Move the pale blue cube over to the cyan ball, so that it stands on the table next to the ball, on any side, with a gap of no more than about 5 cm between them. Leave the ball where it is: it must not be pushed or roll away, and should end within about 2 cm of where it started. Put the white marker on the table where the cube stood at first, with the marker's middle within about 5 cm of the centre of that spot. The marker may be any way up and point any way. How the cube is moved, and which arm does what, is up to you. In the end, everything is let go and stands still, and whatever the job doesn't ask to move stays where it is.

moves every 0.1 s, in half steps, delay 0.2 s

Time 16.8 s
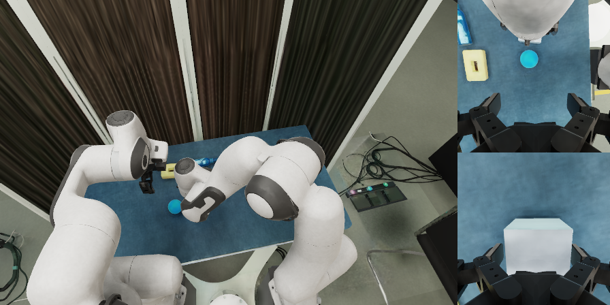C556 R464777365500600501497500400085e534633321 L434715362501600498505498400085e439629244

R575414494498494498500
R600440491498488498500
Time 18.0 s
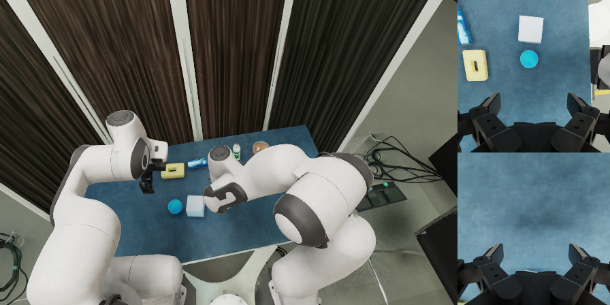C556 R497766369502600500515500401085e549623304 L434715362501600498505498400085e439629244

R610494489502484502500
R608494489502484502500
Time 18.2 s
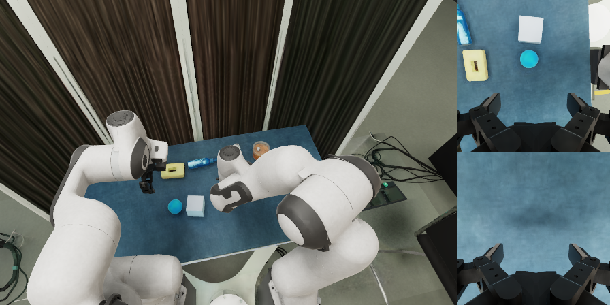C556 R505767370501600500520500402085e550623303 L434715362501600498505498400085e439629244

R606494488502482502500
R606494488501482504500
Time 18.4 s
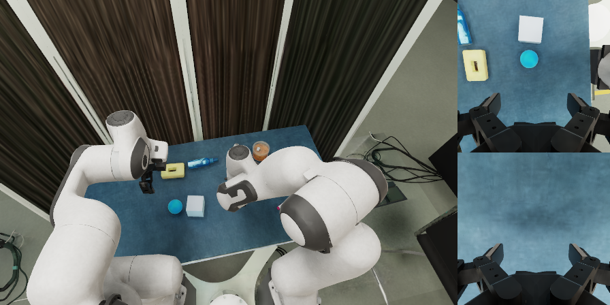C556 R512767371501600500524499403085e552622301 L434715362501600498505498400085e439629244

R606496488501482504500
R606496488501482504500
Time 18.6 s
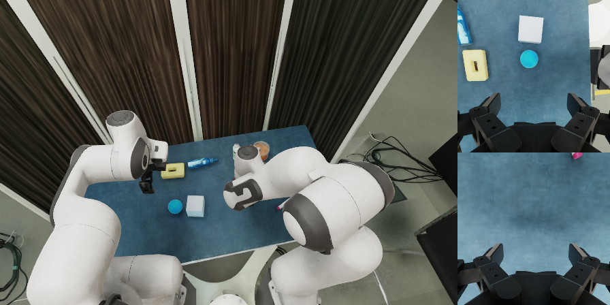C556 R520768371502600500529499404085e554622300 L434715362501600498505498400085e439629244

R604496488502482502500
R602496489502482502500
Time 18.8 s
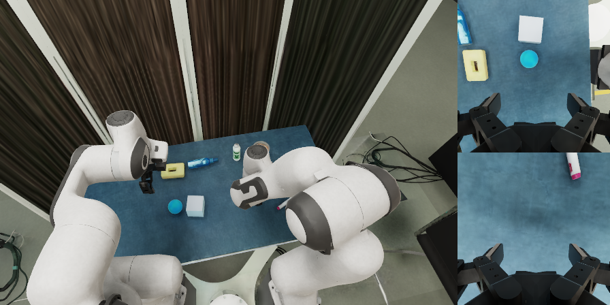C556 R527769372501600500533499406085e556622300 L434715362501600498505498400085e439629244

R602496489502482502500
R602498489502482502500
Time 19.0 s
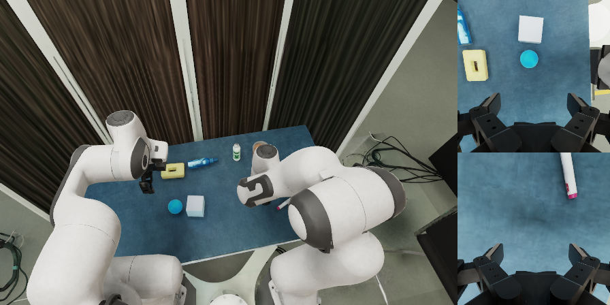C556 R535769373501600499537499407085e557622299 L434715362501600498505498400085e439629244

R604500490502480500500
R602502489502480500500
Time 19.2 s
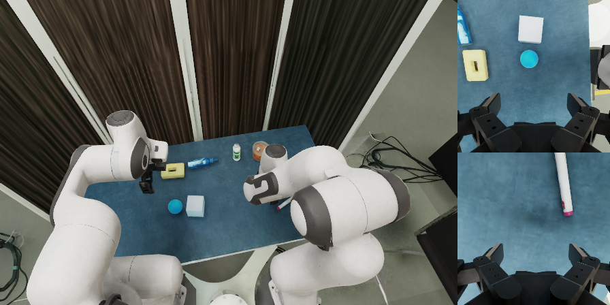C556 R542770373500600499541499409085e559621300 L434715362501600498505498400085e439629244

R598510489502480500500
R592518489502480500500
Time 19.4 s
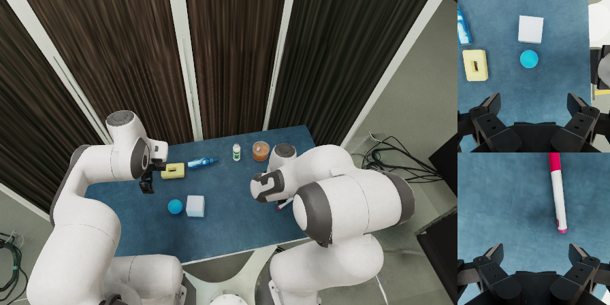C556 R550770374500600499545499411085e560621300 L434715362501600498505498400085e439629244

R564518488502484500500
R551530488500486502500
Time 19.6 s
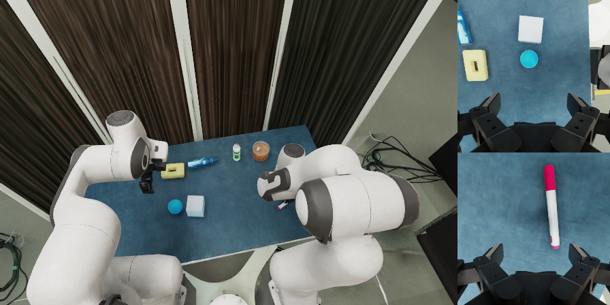C556 R557771375500600500548500413085e562622300 L434715362501600498505498400085e439629244

R541538488500486502500
R539542489498486502500
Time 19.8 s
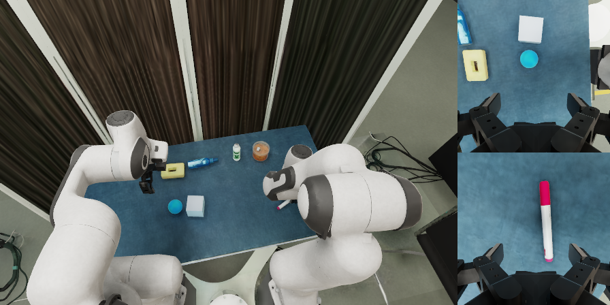C556 R563772375500600501551500414085e563622301 L434715362501600498505498400085e439629244

R531536488498490502500
R520534490498494502500
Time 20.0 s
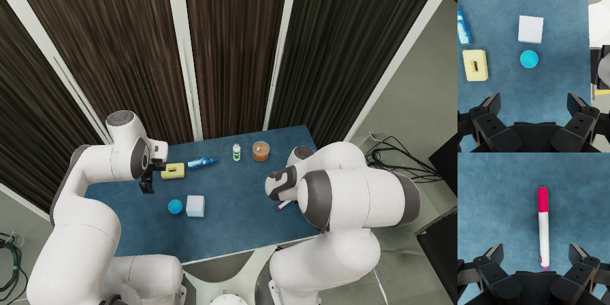C556 R566774375501600501554501416085e563622304 L434715362501600498505498400085e439629244

R511530494
R505528497
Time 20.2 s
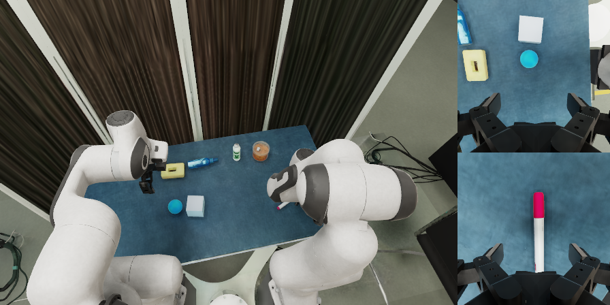C556 R568777374501600500557500418085e563623308 L434715362501600498505498400085e439629244

R504526499
R502524498
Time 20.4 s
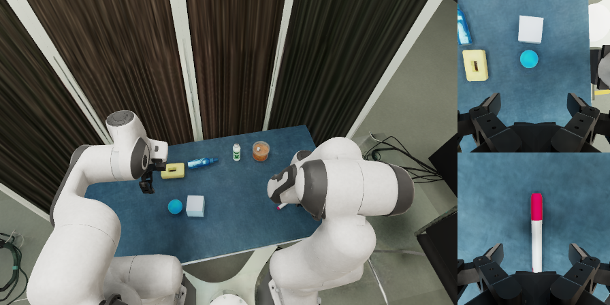C556 R569779374501600500557500418085e563624310 L434715362501600498505498400085e439629244

R502524500
R500522500
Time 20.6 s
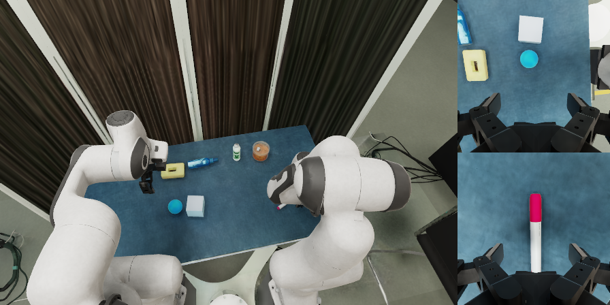C556 R569781374501600500557500418085e563624313 L434715362501600498505498400085e439629244

R498520500
R498514500
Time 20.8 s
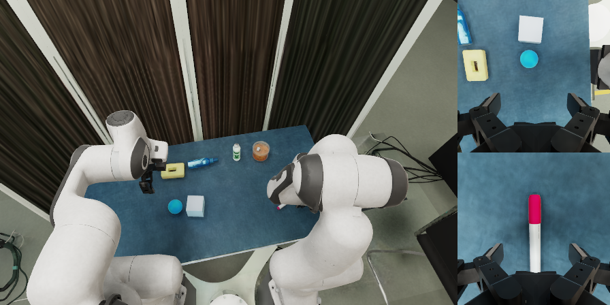C556 R569783374501600500557500418085e563625315 L434715362501600498505498400085e439629244

R498508500
hold
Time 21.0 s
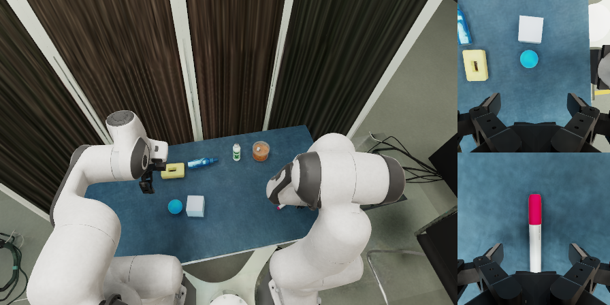C556 R569784374501600500557499418085e562626317 L434715362501600498505498400085e439629244

hold
hold
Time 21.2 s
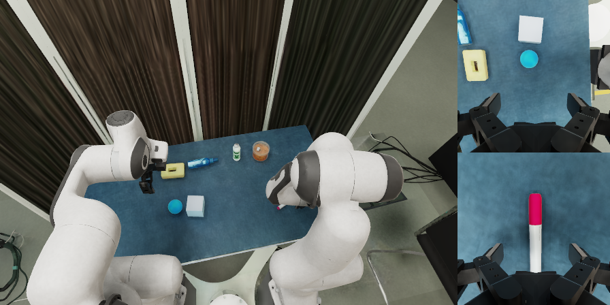C556 R569785374501600500557499418085e562626318 L434715362501600498505498400085e439629244

hold
R500500498500500502460
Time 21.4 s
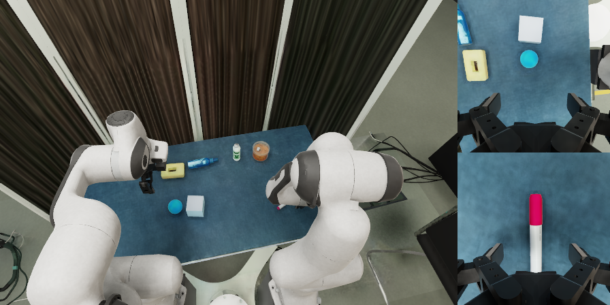C556 R569785374501600500558499418085e562626318 L434715362501600498505498400085e439629244

R500500498500500502460
R500500498500500502460
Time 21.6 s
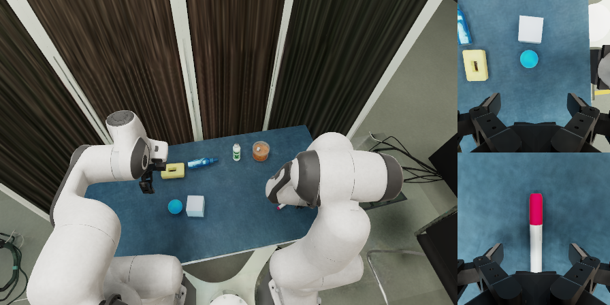C556 R569785374501600500558500418084e562626318 L434715362501600498505498400085e439629244

R500500498500500500460
R500500498500500500460
